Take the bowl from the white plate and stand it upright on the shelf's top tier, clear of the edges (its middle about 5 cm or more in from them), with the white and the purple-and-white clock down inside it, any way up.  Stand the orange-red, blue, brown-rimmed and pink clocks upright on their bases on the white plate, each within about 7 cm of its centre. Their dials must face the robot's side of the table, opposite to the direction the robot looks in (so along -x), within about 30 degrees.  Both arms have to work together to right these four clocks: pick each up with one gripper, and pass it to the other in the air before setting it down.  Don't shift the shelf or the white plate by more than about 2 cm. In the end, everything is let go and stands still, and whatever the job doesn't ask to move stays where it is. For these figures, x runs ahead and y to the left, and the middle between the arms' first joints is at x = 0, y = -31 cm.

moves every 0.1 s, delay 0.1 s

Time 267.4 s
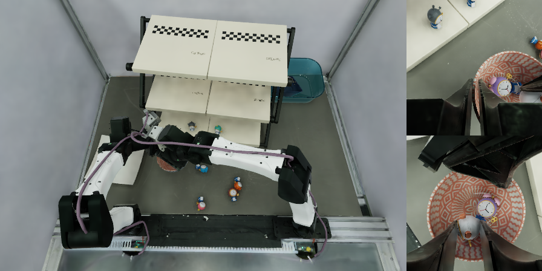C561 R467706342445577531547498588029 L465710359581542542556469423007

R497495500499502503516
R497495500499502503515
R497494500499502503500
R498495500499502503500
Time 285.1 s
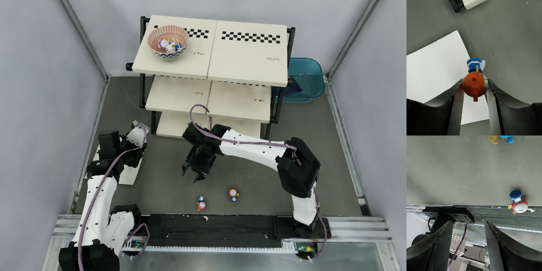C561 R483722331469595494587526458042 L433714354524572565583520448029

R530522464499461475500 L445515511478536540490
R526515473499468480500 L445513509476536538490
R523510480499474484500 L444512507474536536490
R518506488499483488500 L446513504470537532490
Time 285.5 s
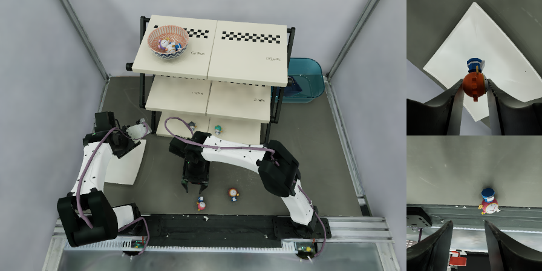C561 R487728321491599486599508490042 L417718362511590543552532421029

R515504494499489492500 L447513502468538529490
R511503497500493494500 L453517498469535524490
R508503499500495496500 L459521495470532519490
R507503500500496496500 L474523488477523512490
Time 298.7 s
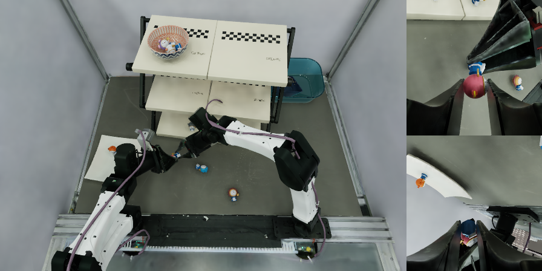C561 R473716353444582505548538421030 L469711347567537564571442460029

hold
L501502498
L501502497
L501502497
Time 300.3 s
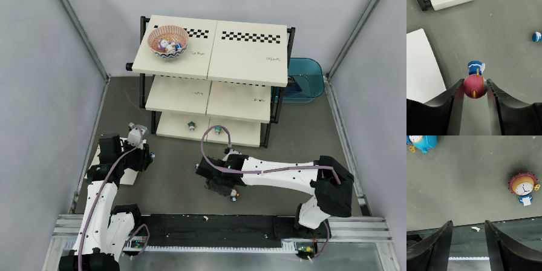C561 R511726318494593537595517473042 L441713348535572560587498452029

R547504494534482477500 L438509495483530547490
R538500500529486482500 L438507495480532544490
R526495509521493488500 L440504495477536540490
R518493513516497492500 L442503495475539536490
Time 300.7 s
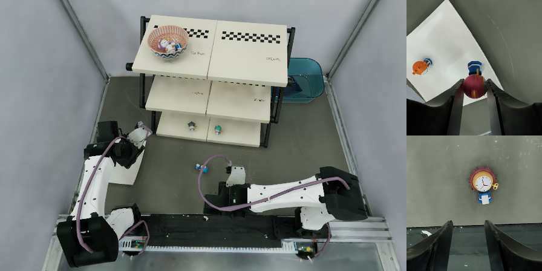C561 R520729311500583556600504494042 L424717350514591540568521429029

R513491514512499495500 L443503493472541531490
R511492513510500495500 L445502492470543527490
R511493511509500495500 L448503492468543522490
R511494510508499495500 L452504492468543518490
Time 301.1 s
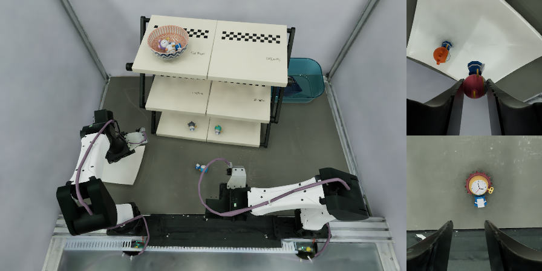C561 R521728313501581559600504494042 L407720352498599516533516407029

R510494509507499496500 L464514490472535512490
R507496506506499497500 L474523488477528508490
R505497504504499498500 L486523488484519504490
R502499502 L493523489489512503490
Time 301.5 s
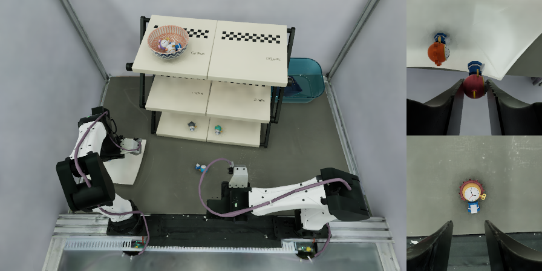C561 R523727315503577564600501495042 L398726353490599498506498400029

L496515489492507502490
L498509491494504501490
L499503491494503501490
L500502490494502500490
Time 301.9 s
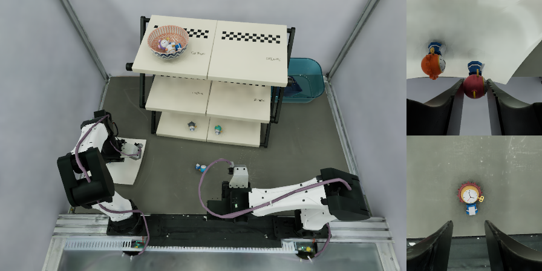C561 R523727315503576565600500495042 L397729353488599497501497400029

L500502488493502500490
L500502488493502500490
L501502488494501500490
L501501489494501499490
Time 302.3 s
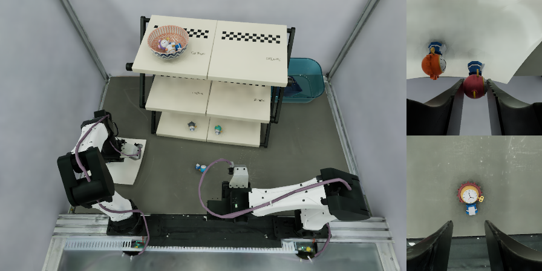C561 R523727315503576565600500495042 L397729353487599496500496400029

L501501491496500499490
L501500494497500499490
L501500497
hold
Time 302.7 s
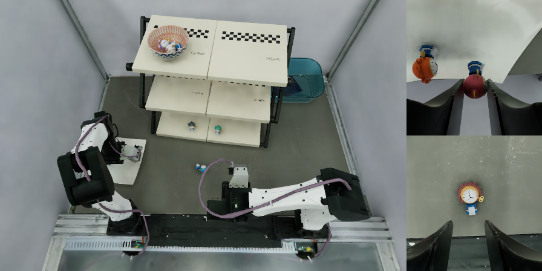C561 R523727315503576565600500495042 L397730350488599492499491400029

hold
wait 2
R501506500499498500500 L500507501
R502512501499495500500 L500515501
R502520503500492500500 L500519501
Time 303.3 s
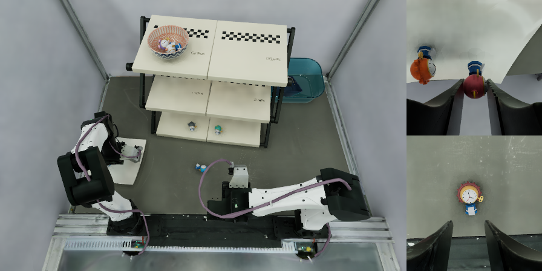C561 R524728315503576565600499496042 L397731349488599490499490400029

R499522505500490501500 L499520504
R495523506500492503500 L498515508503500501490
R491522506500494504500 L497511509504500501490
R488518504500496504500 L498507509504500501490
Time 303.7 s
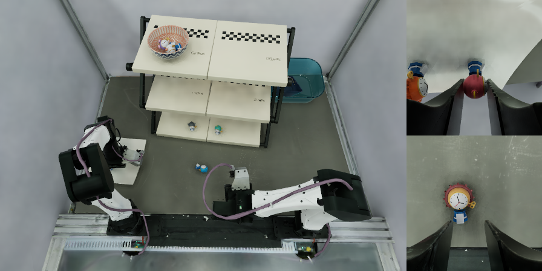C561 R527736316500576565600497504042 L397736348489599488499488401029

R488517503500497504500 L498504508504500501490
R490513502 L498504507504500501525
R494509501 L498504507504500501525
R495504501 L498504507504500501524
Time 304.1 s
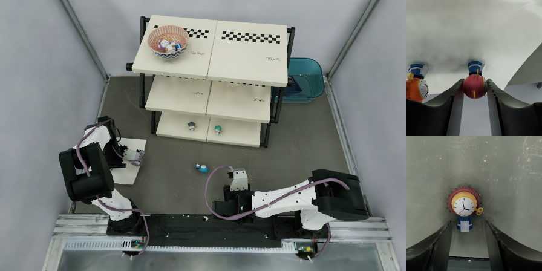C561 R525740317496576565600499506042 L397737348489599489499489401050

R496503501 L498502507503500501500
R498503500 L499501506
R499503500 L500501503
R499503500
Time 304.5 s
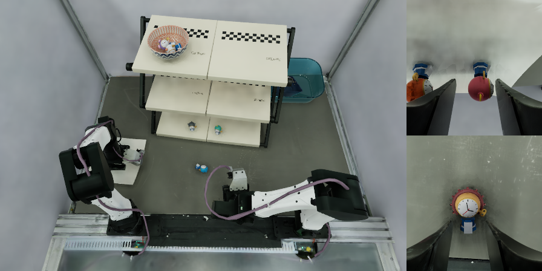C561 R524740317495575565600501506042 L397737350488599492499492400053

R500503500
hold
L500493499
L500487498
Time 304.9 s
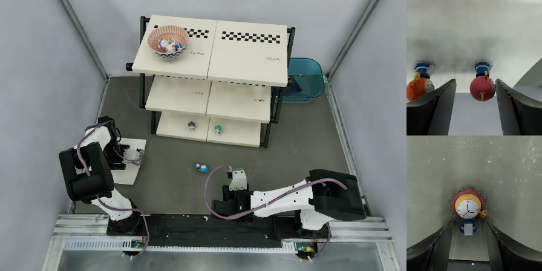C561 R524740317496576565600500506042 L397737350488599492499492400053

R500500499500500500460 L500476499
R500500500500500500460 L500465500
R500500500500500500471 L504456502501498498500
R500500500500500500483 L509452500502496496500
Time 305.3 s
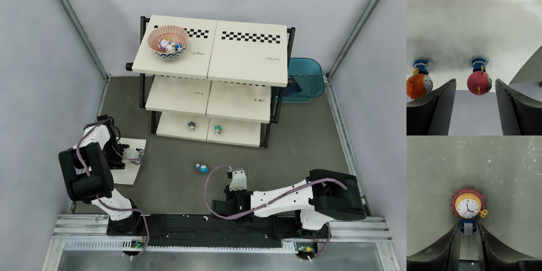C561 R524740317496576565600500506019 L397734350488599490499490400053

R500500500500501500482 L527461492500491489500
R500500500500501500482 L543471485497485482500
R500491499 L557479481494480476500
R500483497 L565482481493477473500
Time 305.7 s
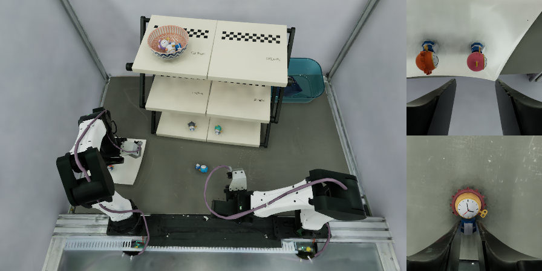C561 R524741317496576565600500506019 L403725349498599488508489401053

R492466497500497501490 L567483482491475473500
R482449497499494503490 L568484481488474473500
R463450501500485506490 L568484482485473473500
R450460504500477507490 L567484482483473474500
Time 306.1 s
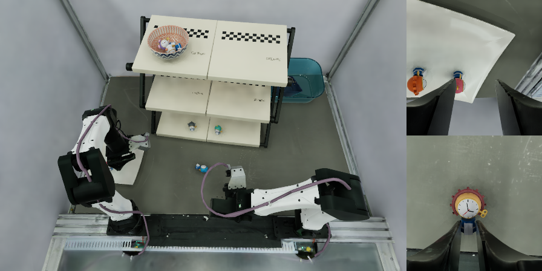C561 R520731317492576564600502509019 L419722344522596482525477406053

R447477507503471505490 L566484483480473475500
R442484509505469505490 L566482483479473476500
R435483510508469508490 L566481485477473477500
R430481511510469510490 L565480485476474478500
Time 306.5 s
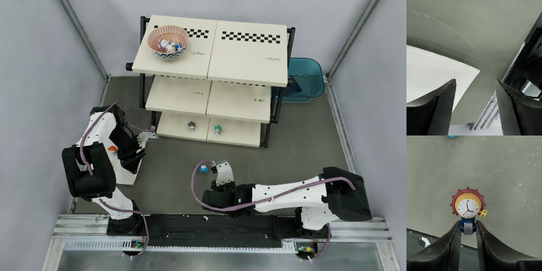C561 R508728319476575561594502535019 L435721339544586473539455419053

R429478511512470512490 L563479486474474480500
R429476512514472513490 L562479485473475481500
R430474511516474514490 L558480485473477483500
R432472511518475515490 L554481485473478484500
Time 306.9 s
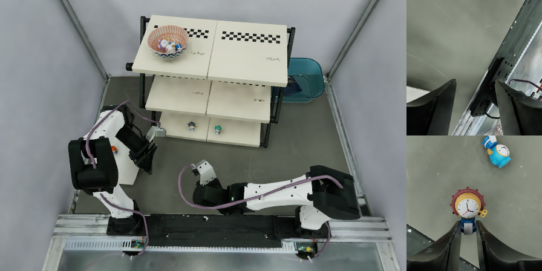C561 R493728322457568559581501558019 L450719336561572468546435440053

R438471510517478515490 L546482487476481486500
R443470510517481515490 L540483490478483488500
R452470509514486514490 L533484493483486489500
R458471507512489513490 L529485495485489490500
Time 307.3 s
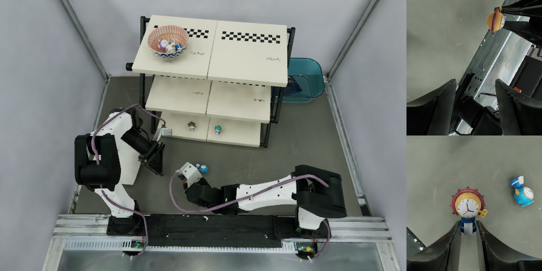C561 R482727323444559558570496571019 L458717333570562464547422458053

R467472505508493512490 L522487497490492492500
R473473504505495511490 L517489499493494493500
R478475503503497510490 L513490500496495494500
R481477502502498509490 L511491500497496495500
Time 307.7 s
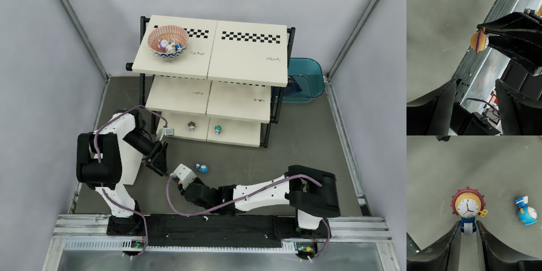C561 R478726324438554558565493576019 L462715332574557463547418468053

R483479502502499509490 L510492500497497495500
R483479502501499509490 L510492500498497495500
R485481502501499508490 L508492500498498495500
R490487501501499506490 L506494499498498497500
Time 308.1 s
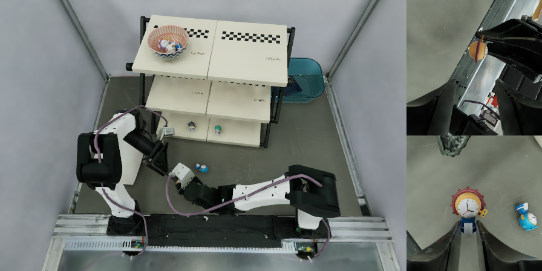C561 R474722325435550558564496576019 L464714332576554464546416470053

R496494501 L503496499
R500499500 L501497498
L500498498
R503502500 L499499498
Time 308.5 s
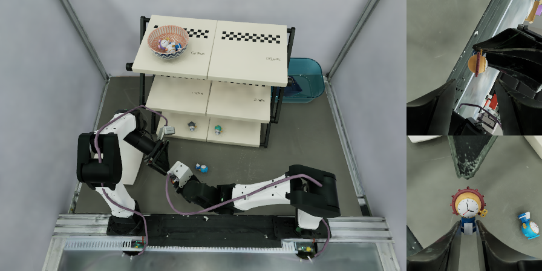C561 R472720325433547558564497577019 L465713332577553464544415471053

R503502499 L499499498
R503502500
R503502500
R503502499
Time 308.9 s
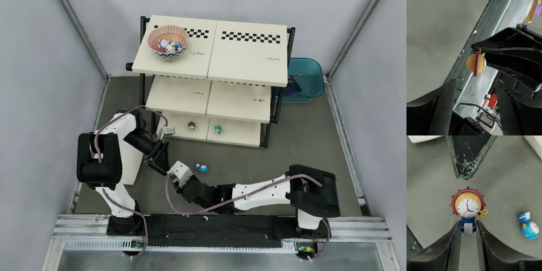C561 R472720325433547558564497577019 L465713332577552464544415472053

R503502499
R503502499
R503502499
R502502499
R502501500
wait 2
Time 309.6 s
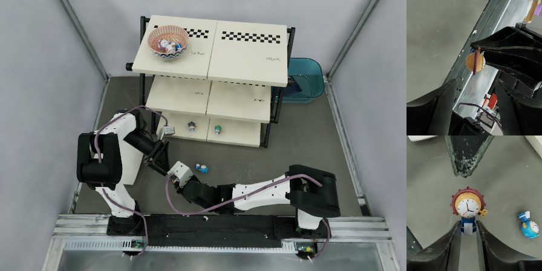C561 R473720325433547558564497577019 L465713332577552464544415472053

L508507495498501499500
L516514490494501497500
L522518488495500497500
L524519492497499496500
L521516499500497497500
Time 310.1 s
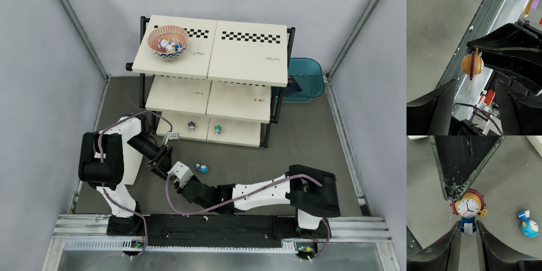C561 R473721325434548558564497577019 L468716326576550458544413476053

L518512503502497497500
L513508507503496497500
L509504508504496497500
L506502509504497497500
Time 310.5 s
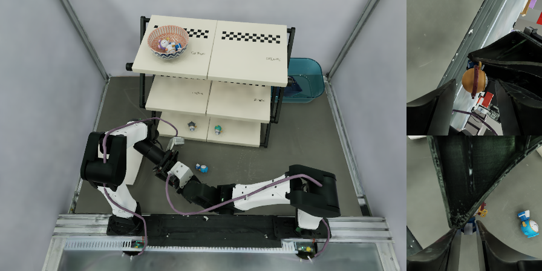C561 R473721325434548558564497577019 L472719324576549457544413478053

L505500508504498496500
L505500508504498496460
L505499507504498496460
L504500507503499497460
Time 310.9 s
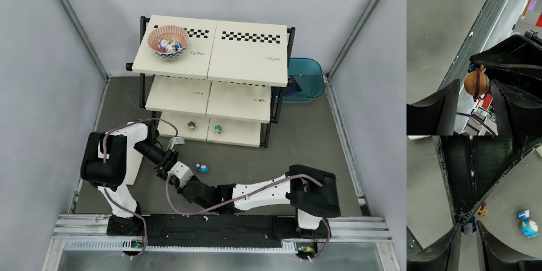C561 R473721325434548558564496577019 L473720325577549458544413479029

L503500506503499498472
L502500505503499498472
L502500505503499498472
L502500504
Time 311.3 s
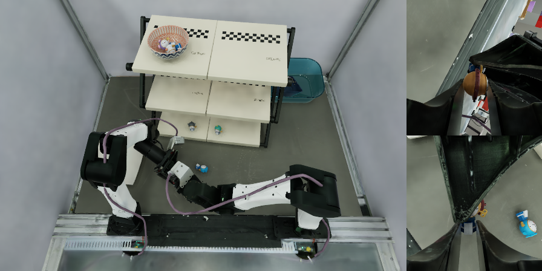C561 R474721326434548558564496577019 L473720325577548459543412478029

L501500504
R498499499499500501524 L501499503
R498499499499500501524 L501499502
R498499498499500501523 L501499502
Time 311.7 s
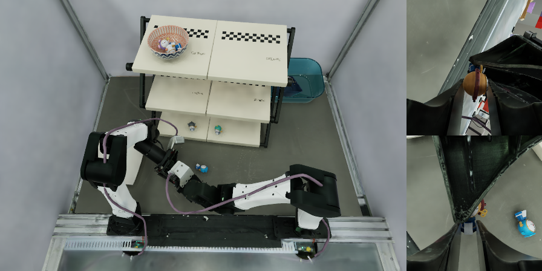C561 R474721326434548558564496576040 L474720326579548461541412476029

R498499499 L498499498
R498499499 L497499496497501502490
R498499499 L497499495497501502490
R498499499 L497499496497501502490
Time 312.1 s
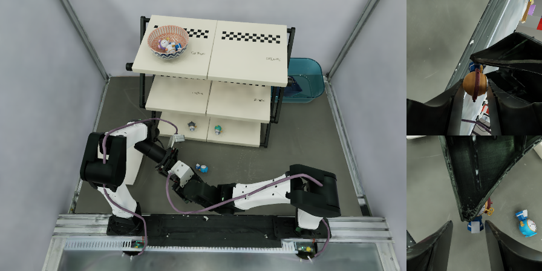C561 R474721326434548558565496576042 L474720327580548462541412475029

R511500492500499499500 L491495500497501502490
R524500485500499498500 L485492506
R534505501497494490507 L466492515511506504490
R539511520494490481507 L447496520522510506490
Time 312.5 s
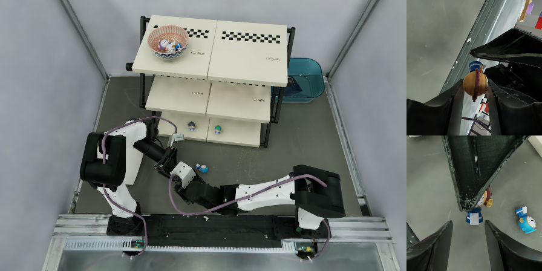C561 R477719323432548556563498578044 L472717329580547463540412473029

R537519541491486475512 L432502519532517511490
R538527551488482471507 L424504516538523514490
R532525541486479476510 L420504515541529518490
R526525529485477480505 L418504516542532521490
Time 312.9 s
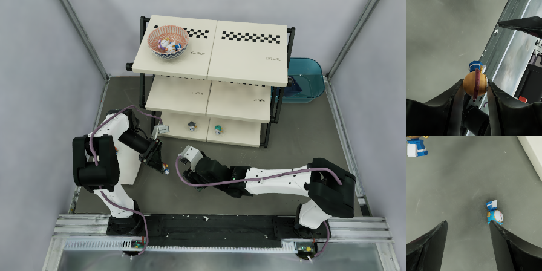C561 R486719338438561549559496581056 L456717337574562473542427446029

R521530515485478483506 L414506518538535525490
R518530506486481486500 L412507519535536528490
R512524498490485490500 L410508521530537531490
R508518494493489493500 L408510523528537533490
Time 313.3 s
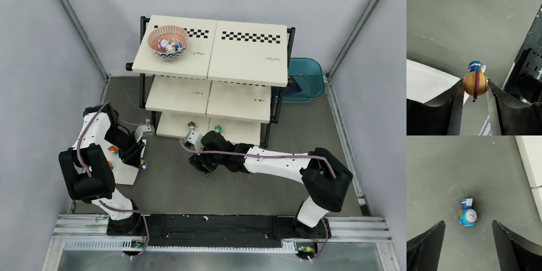C561 R493723347440573532547500588062 L431717344552584486532466411029

R504514493496492494500 L425521522521531529490
R502513496497494495500 L442531519515524524490
R502512498498496495500 L464535513508516517490
R502512499498497495500 L477535507503510511490
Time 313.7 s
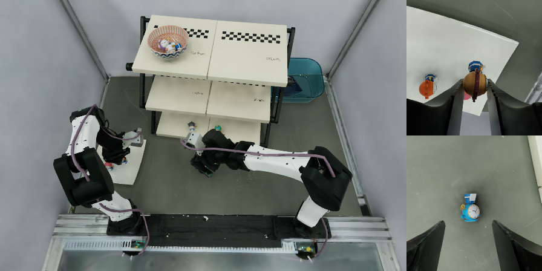C561 R493724346439574527543502590062 L415722348533594493516487402029

R503511499498498496500 L483524507502505508490
R503508499499498497500 L486517506501503507490
R502503500 L489513502499502506490
L491511500498501505490
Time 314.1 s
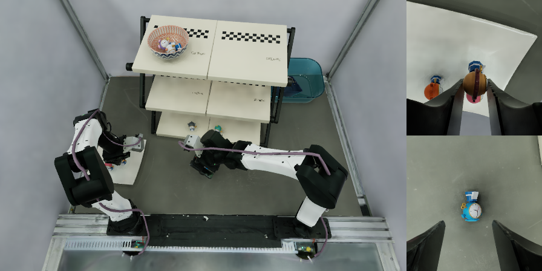C561 R493727345441577524540502592062 L413727350528596496510493401029

L491511498497500504490
L491510497497500504490
L493509497497500503490
L495506498498501503490
